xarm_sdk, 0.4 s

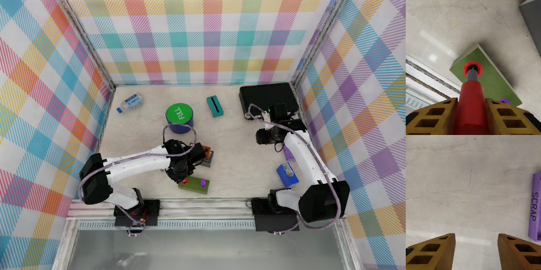R 269 -270 169, 37 4 -93, 12 -99 0, 39. L 111 96 122, 2 1 -100, 60 -80 1, 25. Camera -172 1 967, 50 1 -87, -1 -100 -1
right.set_servo_cartesian([269.0, -270.4, 168.7, 179.9, -21.9, 7.2])
right.set_gripper_position(357)
left.set_servo_cartesian([110.8, 96.4, 121.7, 179.6, -1.3, 37.2])
left.set_gripper_position(226)

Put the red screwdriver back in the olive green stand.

right.set_servo_cartesian([269.0, -270.3, 168.7, 179.9, -21.9, 7.2])
right.set_gripper_position(365)
left.set_servo_cartesian([111.9, 95.2, 114.1, 179.7, -1.2, 37.7])
left.set_gripper_position(0)
